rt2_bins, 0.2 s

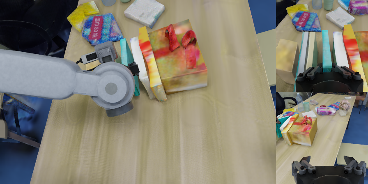R 298 -451 260, 75 30 -58, 37 -93 -1, 90. L 532 2 138, 65 17 -74, 25 -97 1, 18. Camera 133 -212 710, 46 26 -85, 6 -96 -26

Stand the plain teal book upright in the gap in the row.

0 128 128 128 128 128 128 0 125 127 126 128 128 128 255
